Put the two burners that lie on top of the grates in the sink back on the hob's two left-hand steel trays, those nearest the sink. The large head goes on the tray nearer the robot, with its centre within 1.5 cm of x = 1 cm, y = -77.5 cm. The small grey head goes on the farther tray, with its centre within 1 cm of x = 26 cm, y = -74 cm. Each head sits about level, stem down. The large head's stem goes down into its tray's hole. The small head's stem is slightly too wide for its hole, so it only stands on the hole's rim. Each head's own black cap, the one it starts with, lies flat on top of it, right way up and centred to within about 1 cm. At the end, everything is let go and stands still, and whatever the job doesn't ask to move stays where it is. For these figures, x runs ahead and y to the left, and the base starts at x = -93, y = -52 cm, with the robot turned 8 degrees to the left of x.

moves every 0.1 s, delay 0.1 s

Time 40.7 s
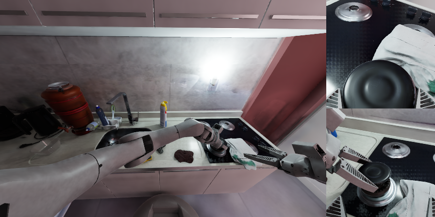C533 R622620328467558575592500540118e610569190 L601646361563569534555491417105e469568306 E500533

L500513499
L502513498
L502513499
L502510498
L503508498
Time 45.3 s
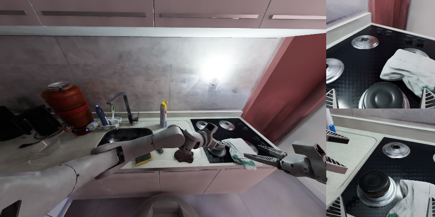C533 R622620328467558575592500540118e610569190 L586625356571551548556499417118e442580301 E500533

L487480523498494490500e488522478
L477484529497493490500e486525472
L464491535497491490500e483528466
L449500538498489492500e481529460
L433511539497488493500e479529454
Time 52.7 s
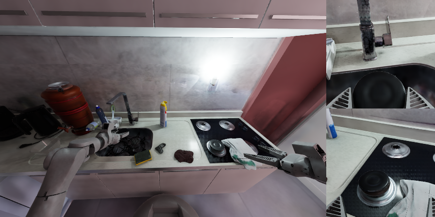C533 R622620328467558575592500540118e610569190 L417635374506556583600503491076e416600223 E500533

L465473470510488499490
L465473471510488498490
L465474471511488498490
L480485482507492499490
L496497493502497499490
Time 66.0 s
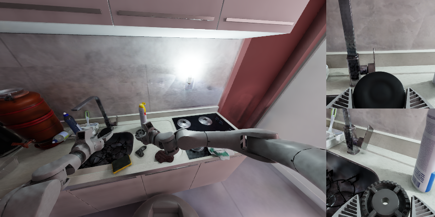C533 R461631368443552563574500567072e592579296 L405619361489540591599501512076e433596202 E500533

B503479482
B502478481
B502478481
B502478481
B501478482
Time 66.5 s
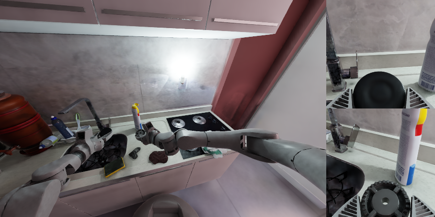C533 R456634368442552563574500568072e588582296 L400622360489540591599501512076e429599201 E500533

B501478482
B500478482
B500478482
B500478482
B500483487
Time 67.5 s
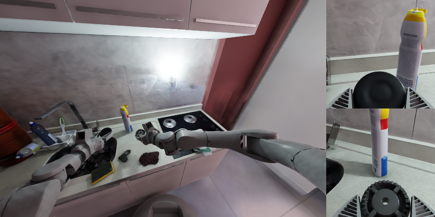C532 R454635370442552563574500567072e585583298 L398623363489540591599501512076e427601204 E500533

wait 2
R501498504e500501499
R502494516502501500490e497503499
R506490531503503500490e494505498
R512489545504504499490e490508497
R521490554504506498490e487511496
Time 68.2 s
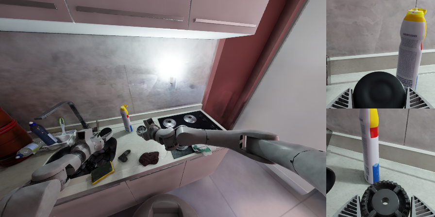C533 R461628377443550566575499566072e589581296 L403620360488540591599501513076e433597201 E500533

R533497560502508497490e486512494
R545505561499510497490e485513493
R558515558496512496490e485513492
R569527549493513496490e486512491
R575537538491513496490e488512491
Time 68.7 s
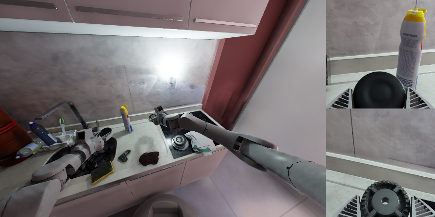C533 R483625409458551575586495551072e583586294 L403620360488540591599501513076e433597201 E500533

R576545526489513497490e490511491
R571549514487511498490e491509492
R561547504488509499490e493508493
R546540497490507499490e495506493
R527527494493505499490e496504496
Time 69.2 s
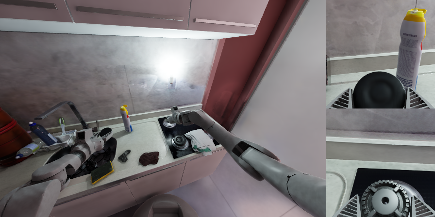C533 R518643421475564572594499534072e579590291 L403620360488540591599501513076e433597201 E500533

R510512496497502500490e498502498
R502504498
R501502499
hold
hold
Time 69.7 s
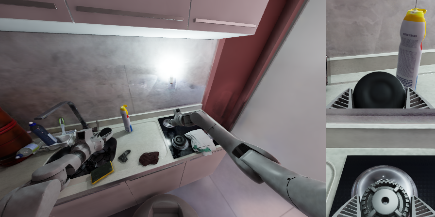C533 R522648420477568570595501531072e578591290 L403620360488540591599501513076e433597201 E500533

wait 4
R499502506
R498504511
R495503514
R494501515
R495502516
R495502516
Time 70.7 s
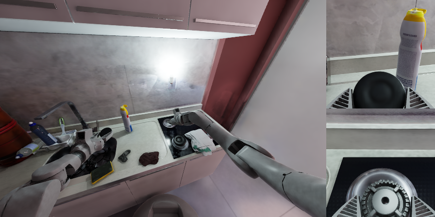C533 R521651425477568570595501531072e575589293 L403620360488540591599501513076e433597202 E500533

R495502516
R495500512
R496502510
R495506509
R496506506
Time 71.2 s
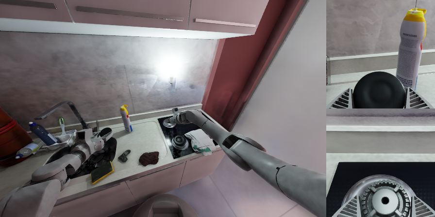C533 R520653431477568570595501531072e571586296 L403620360488540591599501513076e433597202 E500533

R497503504
R498501502
R498501501
hold
hold
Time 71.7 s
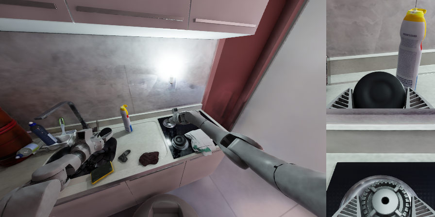C533 R519655432477567570595501531072e569586297 L403620360488540591599501513076e433597202 E500533

R499500500500500499526
R499500500500500499526
R500500500500500500518
hold
hold
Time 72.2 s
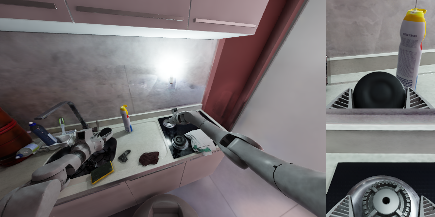C533 R519655432477567570595501531095e569585297 L403620360488540591599501513075e433597202 E500533

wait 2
R503494499
R506488498
R517475493500493500500
R527468488500486501500
R540465488501483500500
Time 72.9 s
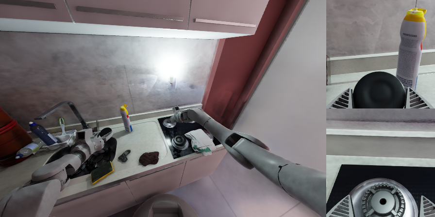C533 R522648430472567568593501538095e576584297 L403620360488540591599501513075e433597202 E500533

R543465490502484500500
R544465490502484500500
R544464491503484500500
R544463491503484500500
R543463491503484500500
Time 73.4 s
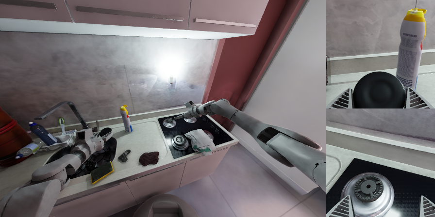C533 R540633423451565557577502564095e601574296 L403620360488540591599501513075e433597202 E500533

R544464492502484500500
R544464492502484501500
R528474498502491501500
R512487503
R500497501
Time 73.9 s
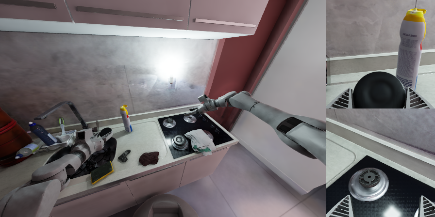C533 R557619419438564546560501580095e610564296 L403620360488540591599501513075e433597202 E500533

hold
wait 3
L504501504500501499490e499501503
L517503515501503497490e498505511
L537505531503506493490e497510523
L556504546504508489490e496514536
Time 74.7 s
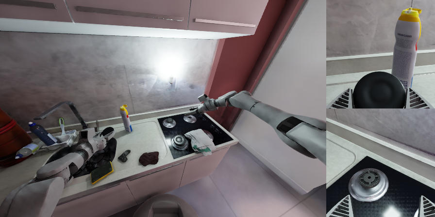C533 R557619419438564546560501580095e610564296 L408621364492540592600498510075e432599205 E500533

L573500558504510487490e495516549
L589496564504513487490e494515560
L602492566503515488490e494512568
L611490563502517490490e495506575
L616488556501518492490e496500579
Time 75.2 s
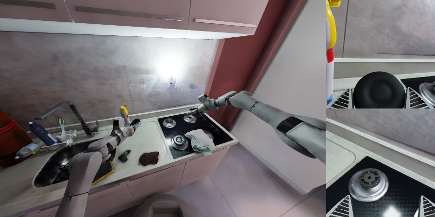C533 R557619419438564546560501580095e610564296 L454623392521534591596476487075e430604231 E500533

L615491547499518495490e496492581
L607496538498518499490e497484581
L592503531497516504490e498476578
L573511526496513508490e499470573
L551518523496510511490e499465567
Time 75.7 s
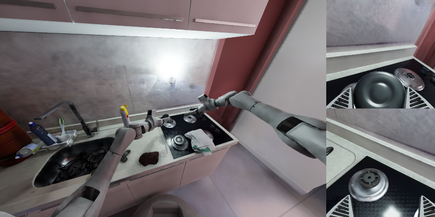C533 R557619419438564546560501580095e610564296 L511626410550539577586470459075e429599268 E500533

L527522523496507513490e499462559
L506524524496504514490e499461551
L490522526497501514490e499463543
L479518526498499514490e499466534
L474513525499498512490e499471526
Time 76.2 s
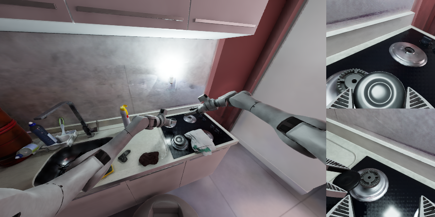C533 R557619419438564546560501580095e610564296 L522641417547557568586486452075e429583293 E500533

L476507520500498509490e499478518
L482502514500499505490e498486510
L492499508e499494504
L498499502
hold
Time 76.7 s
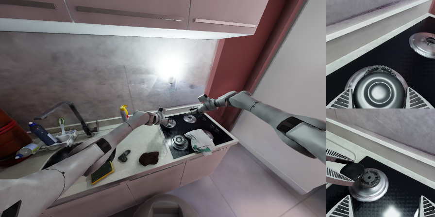C533 R557619419438564546560501580095e610564296 L513645424540562568588494453075e429574300 E500533

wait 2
L503501505
L506502510
L508501514
L509499516
L508499516
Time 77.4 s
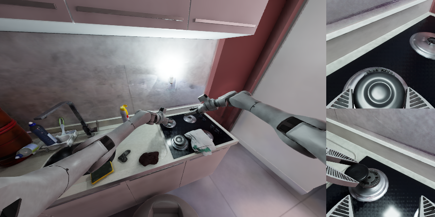C533 R557619419438564546560501580095e610564296 L515646427540563567588494453075e432573303 E500533

L508498516
L507498514
L507501512
L506503512
L504506508
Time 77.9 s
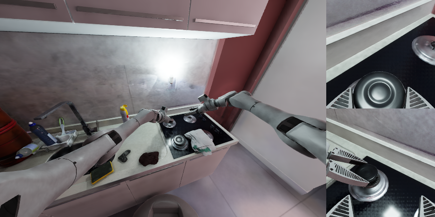C533 R557619419438564546560501580095e610564296 L519648433540563567588494453075e439569307 E500533

L502507505
L501508502
L501507502
L500505502
L500504501
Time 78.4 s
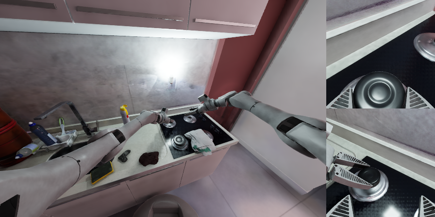C533 R557619419438564546560501580095e610564296 L519652434540562567588494453075e443568308 E500533

L500502501
L501502501
hold
hold
hold
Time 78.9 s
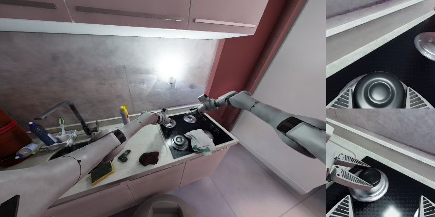C533 R557619419438564546560501580095e610564296 L520653435540562568588494453075e443568309 E500533

hold
L499500500501500500526
L499500500500500500526
L499500500500500500519
hold
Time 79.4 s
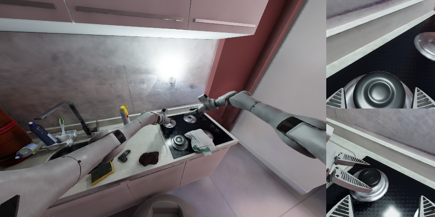C533 R557619419438564546560501580095e610564296 L519653435540562568588494453097e443568308 E500533

hold
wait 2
L499493498
L498487496
L493476487500499501500
L489467478501499502500
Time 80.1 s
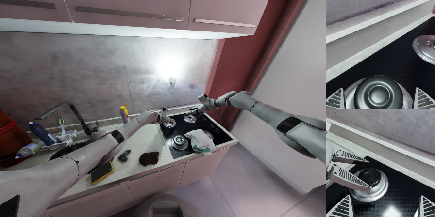C533 R557619419438564546560501580095e610564296 L519648434540561568588495453098e440569307 E500533

L487465472501500502500
L485468470501500503500
L485469469501500503500
L486469468501501503500
L491484480
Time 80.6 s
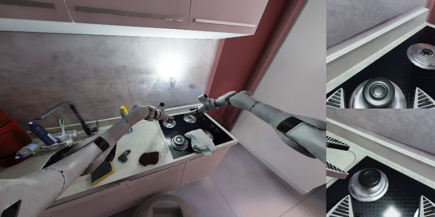C533 R557619419438564546560501580095e610564296 L513629422537561570589500454098e427574300 E500533

L497498491
L499503497
L500502498
L500502498
L500501498
hold
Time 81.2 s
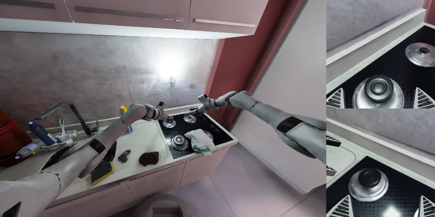C533 R557619419438564546560501580095e610564296 L512627418537561570588501453098e424575298 E500533

hold
hold
hold
hold
hold
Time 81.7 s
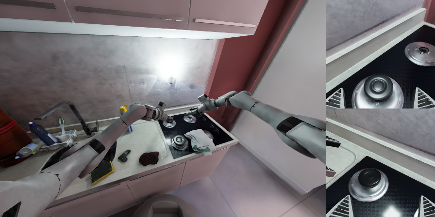C533 R557619419438564546560501580095e610564296 L512627418537561570588501453098e424575297 E500533

hold
hold
hold
hold
hold
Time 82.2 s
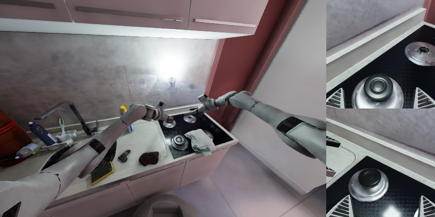C533 R557619419438564546560501580095e610564296 L512627418537561570588501453098e424575297 E500533

hold
hold
hold
hold
hold
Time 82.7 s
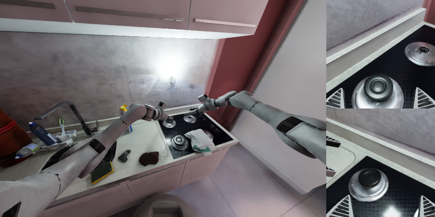C533 R557619419438564546560501580095e610564296 L512627418537561570588501453098e424575297 E500533

done
